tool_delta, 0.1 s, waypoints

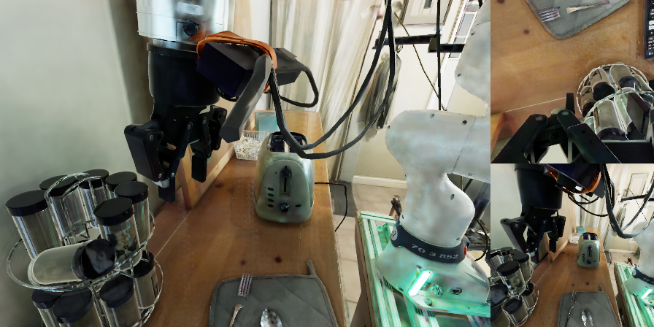R -85 159 276, -16 99 5, -49 -4 -87, 56. Camera 416, -1 43 90, 100 2 0

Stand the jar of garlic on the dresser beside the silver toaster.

R480522478508511543501
